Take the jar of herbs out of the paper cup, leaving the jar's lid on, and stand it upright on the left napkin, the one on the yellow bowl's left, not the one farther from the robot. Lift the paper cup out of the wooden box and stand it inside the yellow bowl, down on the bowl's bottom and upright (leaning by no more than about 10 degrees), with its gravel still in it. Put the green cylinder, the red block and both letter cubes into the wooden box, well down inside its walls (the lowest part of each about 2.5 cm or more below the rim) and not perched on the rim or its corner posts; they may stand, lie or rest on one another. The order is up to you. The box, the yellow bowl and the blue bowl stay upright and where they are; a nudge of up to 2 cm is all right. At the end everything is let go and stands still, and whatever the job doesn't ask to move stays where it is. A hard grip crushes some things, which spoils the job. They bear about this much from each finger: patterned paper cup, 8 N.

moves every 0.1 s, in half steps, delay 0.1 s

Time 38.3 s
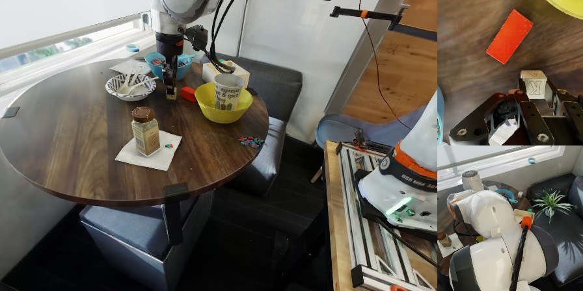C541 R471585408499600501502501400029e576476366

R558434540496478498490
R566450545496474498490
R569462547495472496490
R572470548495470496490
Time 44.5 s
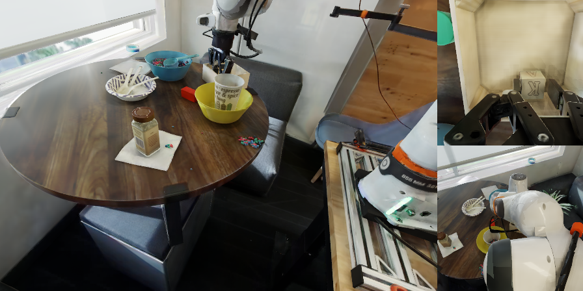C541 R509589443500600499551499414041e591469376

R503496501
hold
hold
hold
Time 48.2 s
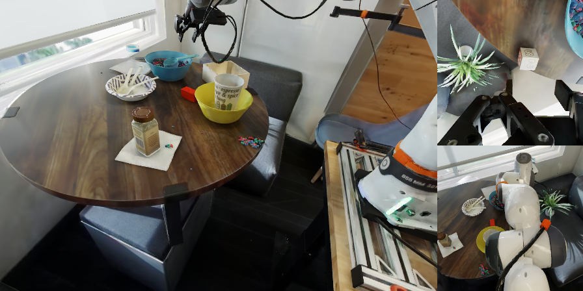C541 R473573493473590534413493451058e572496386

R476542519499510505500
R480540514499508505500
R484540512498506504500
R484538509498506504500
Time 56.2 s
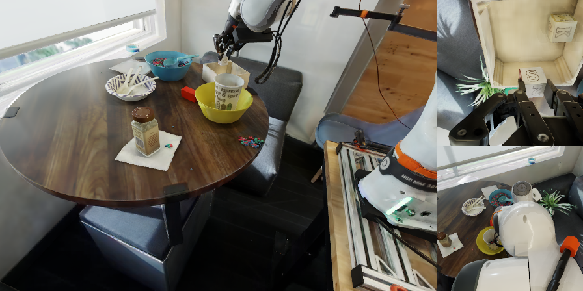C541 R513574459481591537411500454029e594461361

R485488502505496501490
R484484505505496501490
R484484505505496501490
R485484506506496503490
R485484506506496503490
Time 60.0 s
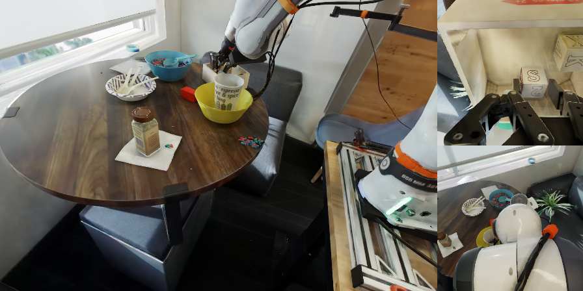C541 R511589459479590539413500451041e586467365

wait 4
R498472497
R496444493497500499500
R489422481495496496500
R485408467494492494500
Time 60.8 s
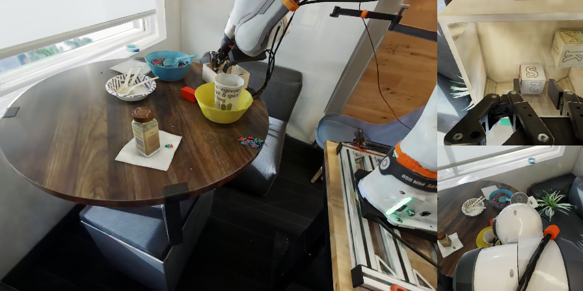C541 R510586459479590538413500451041e588466364

R477416449489484490500
R473432435487480486500
R468458426485478483517
R460478419485476483517
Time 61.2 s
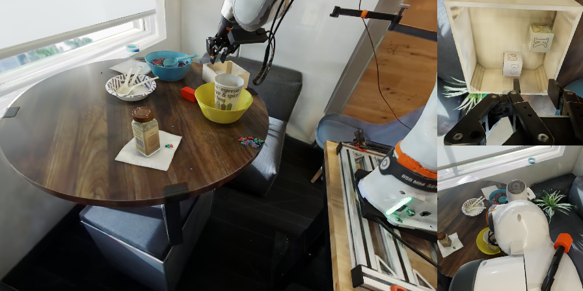C541 R505574450481594529417501444043e593461360

R454496418483476482515
R453504419483474482506
R453508423483474482500
R450510427483476482500
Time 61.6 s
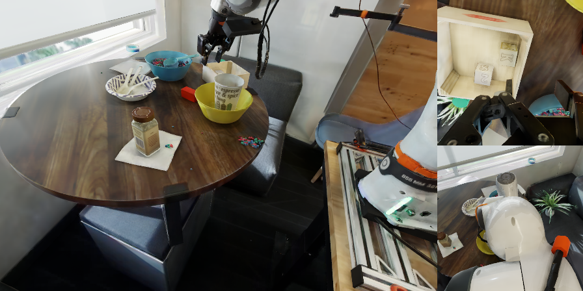C541 R500572438485597519425502434058e593461359

R450516430483476482500
R447520434484476481500
R460520459490484487500
R461524465491486489500
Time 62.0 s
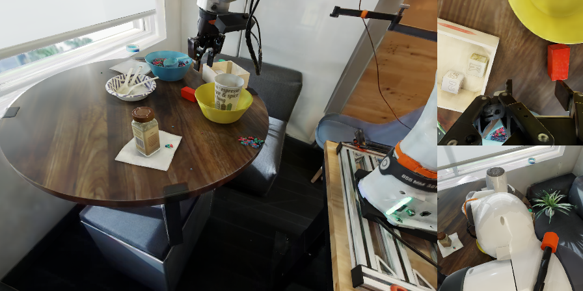C541 R493573424492599507435501424058e590463358

R467528471493488488500
R468528470493488488500
R472524479495492491500
R476528486496494493500
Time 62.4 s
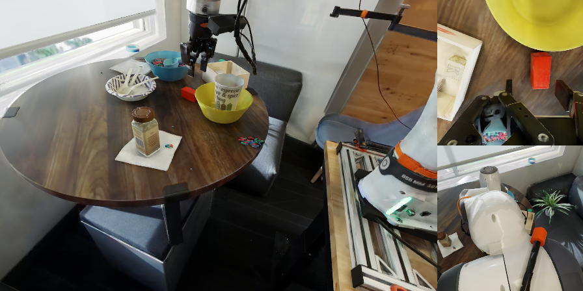C541 R489576418497600502441500419058e586465359

R483530494497496495500
R486530496
R487530498500498496500
R488528500
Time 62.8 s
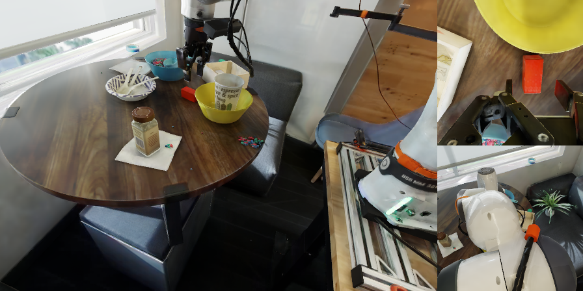C541 R487579416498600500443499418058e584467359

R487526498500498496500
R487526498
R488522500
R492518502
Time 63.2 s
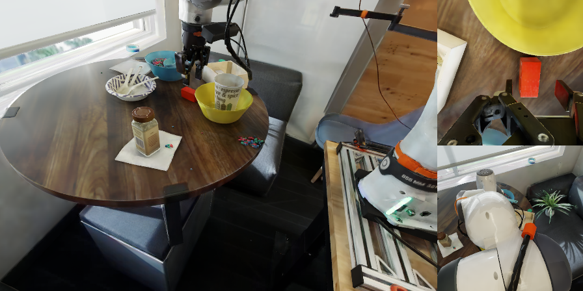C541 R487581415499600499445499417058e582468359

R494514506
R494510506
R494510506
R494510506
R494508506
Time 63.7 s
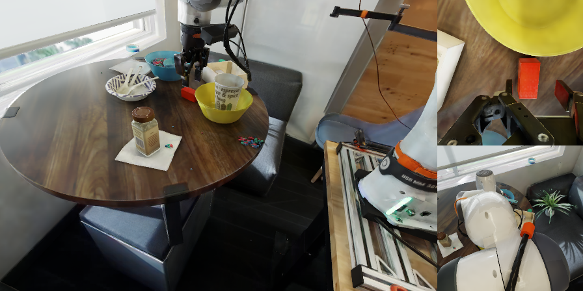C541 R486582415499600499445499417058e581468360

R496506505
R499504505
R500500504
hold
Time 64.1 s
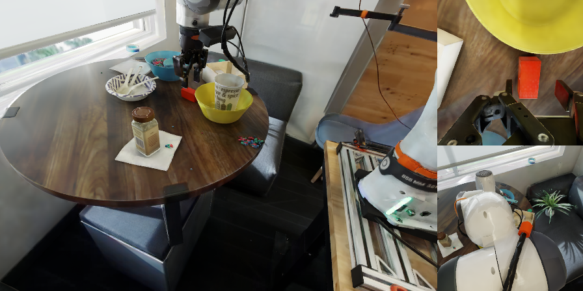C541 R486583415500600500445500417058e580469360

hold
hold
hold
hold
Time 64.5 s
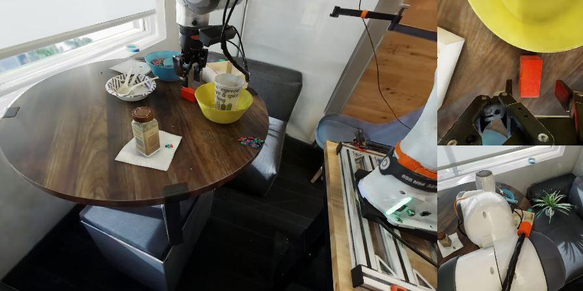C541 R485583416500600500444500417058e580469360

hold
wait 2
R502516499
R502532499
R502542499
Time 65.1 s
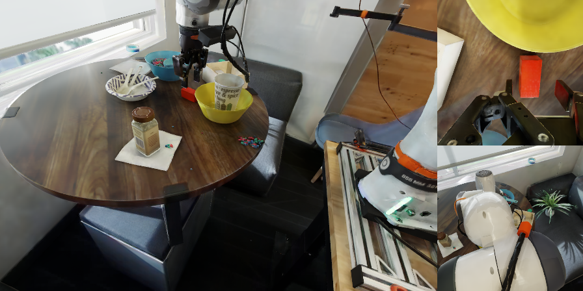C541 R486584416500600500444500417058e580470360

R500546500
R497538499
R496528500
R494518501
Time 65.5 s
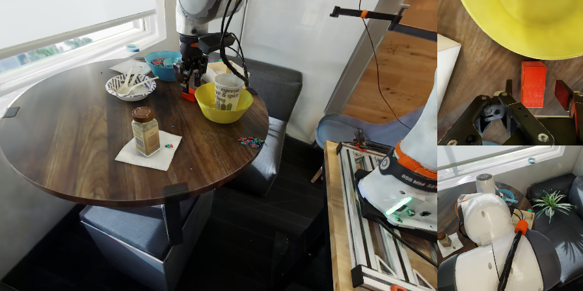C541 R486589415502600499444501417058e578471360

R494512501
R494508501
R496508500
R496508500500500504460
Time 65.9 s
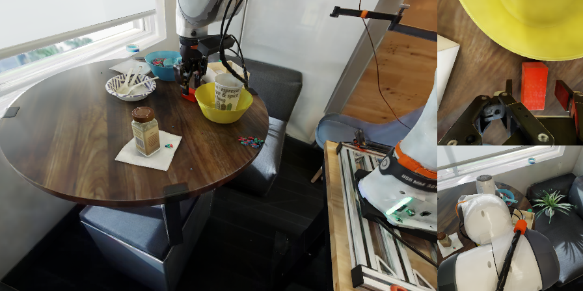C541 R486589416502600500444501417058e578472360

R497508499500500504460
R499506498499500503460
R501504497500498500460
R501500497500498500463
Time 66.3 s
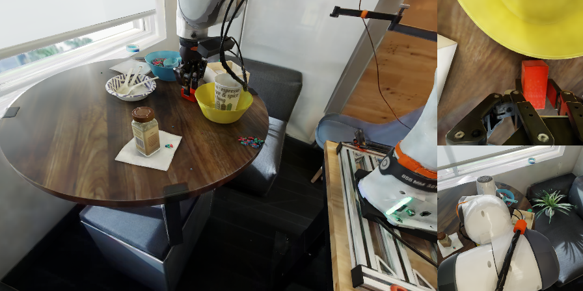C541 R486590416500600500443500418028e577472360

R501500497500498500472
R501500497500498500472
R502500499500498500472
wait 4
R505472501
R507444505
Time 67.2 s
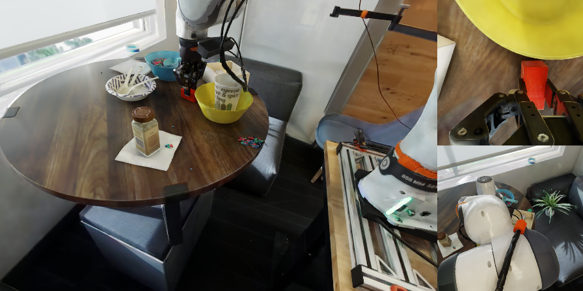C541 R485590415500600500444500417028e578471360

R517418513500496500490
R531400521499492498490
R548400534498490497490
R561408545500486496490
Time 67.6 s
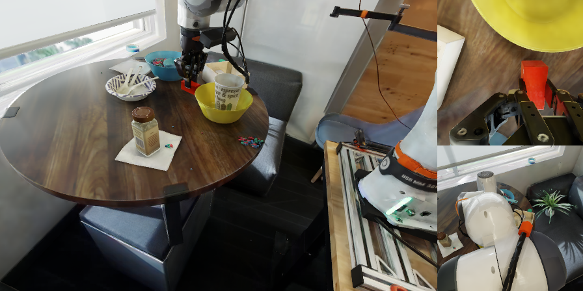C541 R486582417498600500445499416028e581469360

R574430554500484496490
R580448557500482496490
R585464559500482496490
R588472560500480496490
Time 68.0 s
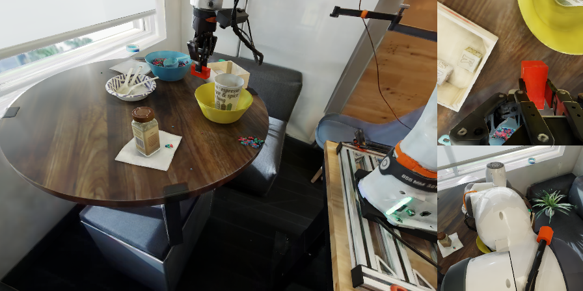C541 R496572427498600500453499412028e588464361

R587474558500480496490
R587472558500480496490
R587472558500480496490
R584472557500480496490
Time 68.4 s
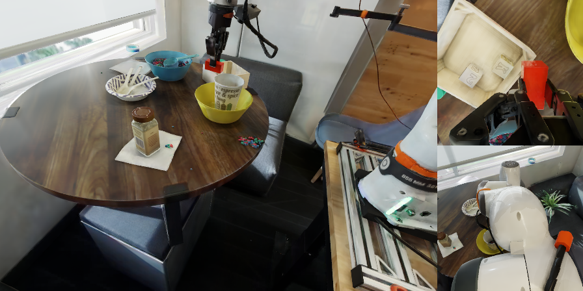C541 R507570436498600500463499407028e593462363

R564476539500484496490
R557482534500486496490
R552488530500486496490
R550490531500488496490
